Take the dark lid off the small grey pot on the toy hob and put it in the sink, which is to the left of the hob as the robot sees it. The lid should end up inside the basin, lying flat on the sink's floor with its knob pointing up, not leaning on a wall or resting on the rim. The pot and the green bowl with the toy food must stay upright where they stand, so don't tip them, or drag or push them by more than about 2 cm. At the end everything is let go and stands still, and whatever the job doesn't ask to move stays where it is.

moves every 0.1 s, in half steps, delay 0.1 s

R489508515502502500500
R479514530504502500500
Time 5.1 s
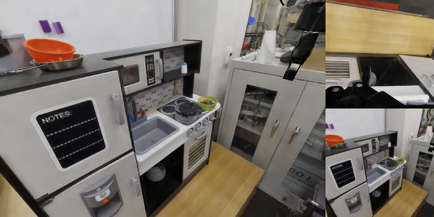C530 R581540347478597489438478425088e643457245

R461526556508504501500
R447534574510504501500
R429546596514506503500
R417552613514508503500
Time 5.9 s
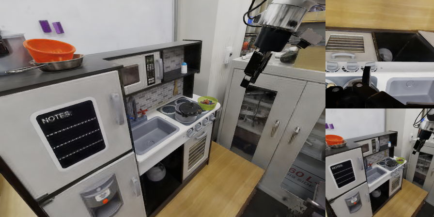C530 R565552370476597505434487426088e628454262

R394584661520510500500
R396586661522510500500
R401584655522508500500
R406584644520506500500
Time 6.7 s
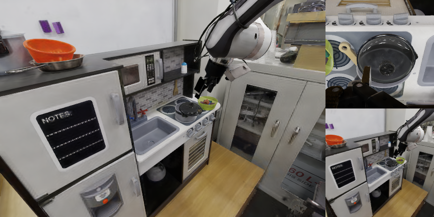C530 R540576406477594525426500433088e596466292

R466526560
R475514547
R483504530
R488498519
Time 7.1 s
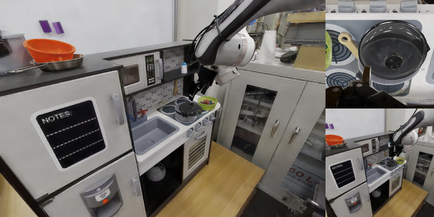C530 R536581414478594527426502433088e590471298

R491496511
R491496509
R493496507
R492498505
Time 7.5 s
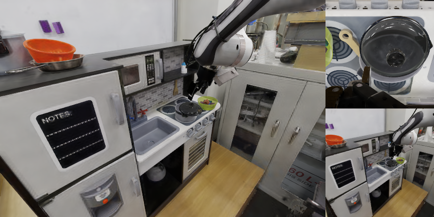C530 R535581415478594527426502433088e590472299

R494500505
R496500502
hold
hold
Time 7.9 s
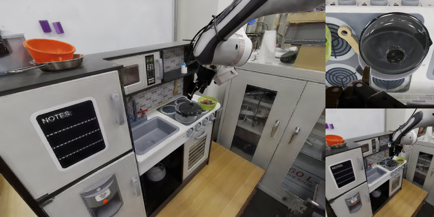C530 R534581416476593527427501432088e590473299

hold
hold
hold
hold
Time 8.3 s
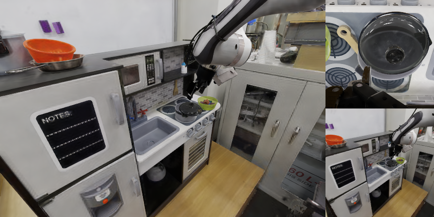C530 R534581416476593527427501432088e590473299

R497520508500500500488
R494538517502502500488
R494540519502502498490
R492544525504502498482
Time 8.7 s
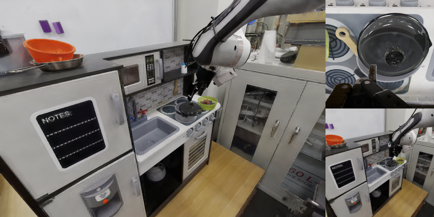C530 R534583416476594526427500432076e589474300

R491540529504502500482
R491534529506502499485
R493530527506502499495
R492524525506502499500
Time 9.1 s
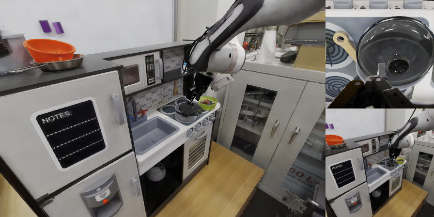C530 R533589418477594525426501432058e587477303

R494514521506500501500
R494512519506500501500
R496512519
R496514519
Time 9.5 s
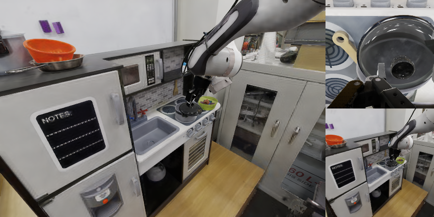C530 R533592420477594526427501432058e586480305

R494516519
R495512515
R495508513
R497502510
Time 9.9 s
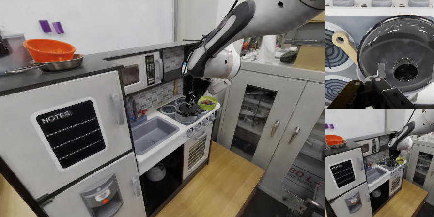C530 R532594421477594526427501432058e585481307

R497500510
R499498510
R499498508
R499500506
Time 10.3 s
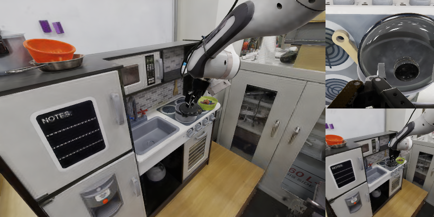C530 R532594421477594527427501432058e585482307

hold
hold
hold
hold
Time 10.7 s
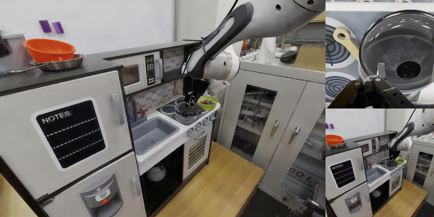C530 R532594422477593528426502432058e585482307

hold
hold
R502500498500500500460
R502500498500500500460
R502500498500500500460
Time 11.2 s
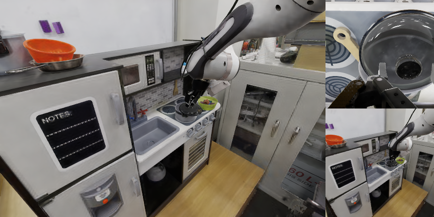C530 R532594422477593528426502432051e585482307

R502500498500500500460
R502500498500500500464
R502500498500500500469
R502500498500500500469
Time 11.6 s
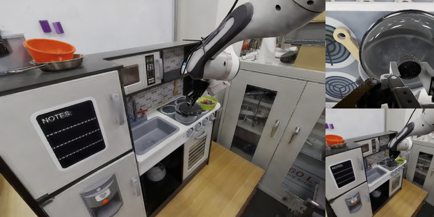C530 R532594422477593528426502432030e585482307

R502500498500500500469
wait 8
R502486498
R502474498
R491454491
R482434486
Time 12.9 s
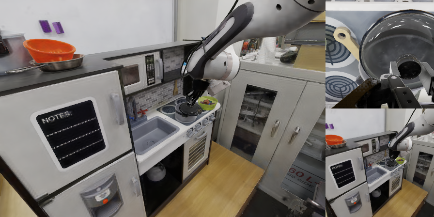C530 R532593422477593529426502432030e585481307

R452440465496500498490
R428452445493500495490
R398476424491502493490
R379494412491504491490
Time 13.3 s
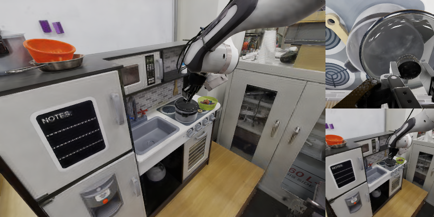C530 R524586418475593528428501431030e584479303

R368506411491504491490
R369512415491506491490
R377528436493506491490
R383540455495506490490
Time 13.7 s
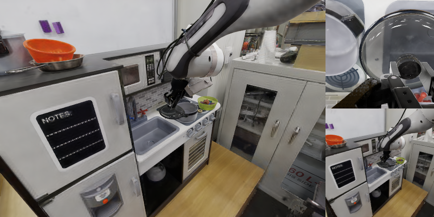C530 R504587402475594523428498430030e578479298

R400552480497506490490
R409560497499506492490
R427556509501506492490
R437550512501506492490
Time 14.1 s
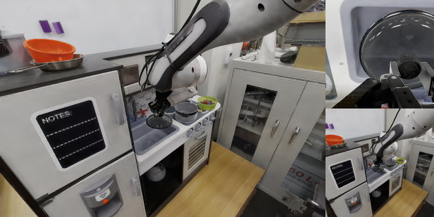C530 R490594395477595521428497431030e571484296

R451534515501506494490
R461520514501506494490
R473508515501504494490
R481500514502504496490
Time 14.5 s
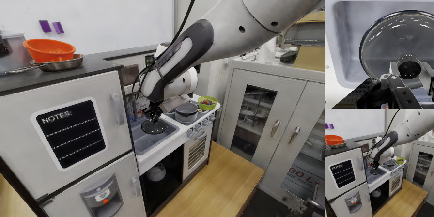C530 R484600395477595521427498431030e566490297

R485498512501504494490
R489498509501504494490
R489498509501504494490
R491500509499504494490
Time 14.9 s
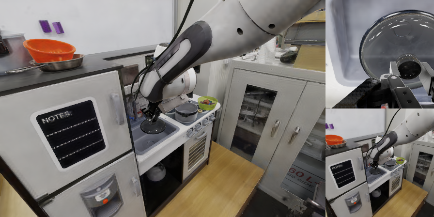C530 R483600395477595521428498431030e566491298

R491500509500504496490
R493500509
R497500506
hold
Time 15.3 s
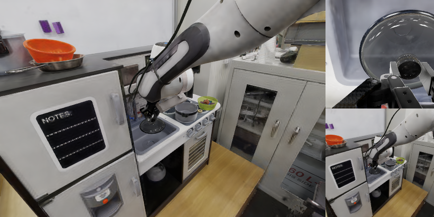C530 R482600396479595521427499432030e565492298

hold
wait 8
R498514502
R497530506
R493556511
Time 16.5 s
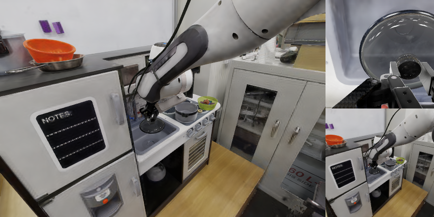C530 R482600397480596522426500432030e564494298

R487578515
R484590518
R482590520
R480582520503500506490
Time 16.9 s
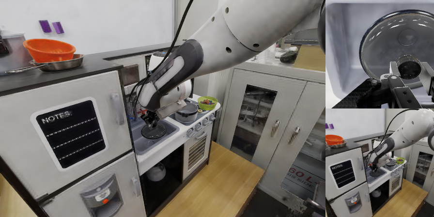C530 R483609396483596521427501432030e562498300

R480556518503500508490
R480544516503502508490
R481534514501502510490
R481532514501502510490
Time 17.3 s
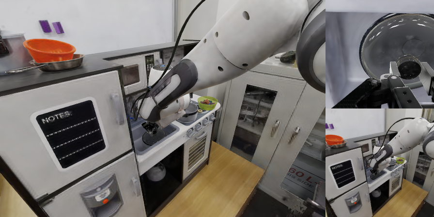C530 R483618397484596522427503432030e560504302

R483532514501502510490
R483528514501502508490
R483528512501502508490
R483526512501502508490
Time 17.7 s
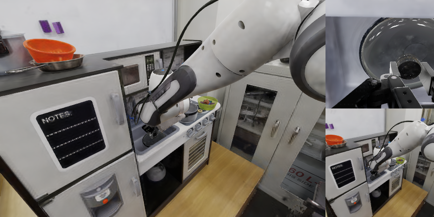C530 R483622397483596522427503432030e560506303

R483526512501502510490
R485524512501502510490
R485518512501502510490
R485514510501502508490
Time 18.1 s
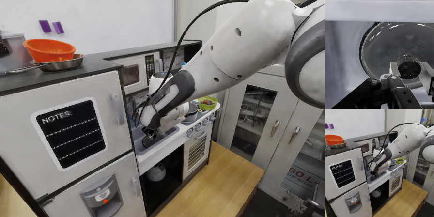C530 R482625397483596522427503432030e559508303

R485508510501502508490
R485506510499502508490
R487506509499502508490
R487506509499502508490
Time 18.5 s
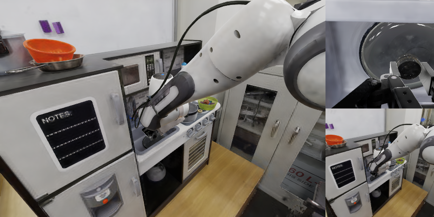C530 R482625397483596522427503432030e559509303

R489508509501500506490
R493506507
R494504503
hold
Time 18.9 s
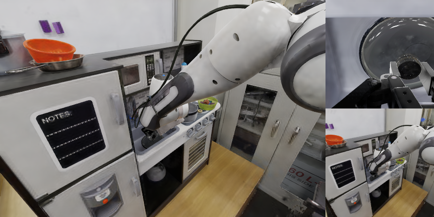C530 R481626399481596522426500433030e560510304

hold
hold
hold
hold
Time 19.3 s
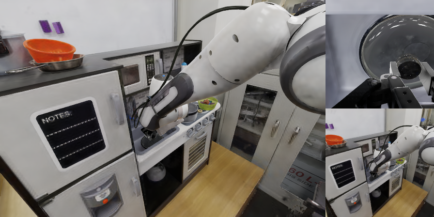C530 R480626399480595522426500432030e559511304

hold
hold
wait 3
R504500500500500500518
R504500500500500500518
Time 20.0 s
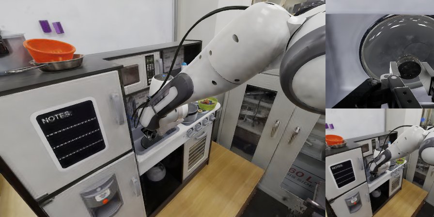C530 R480626399480595522427500432030e559511304

R504500500500500500518
R502500500500502500512
hold
hold
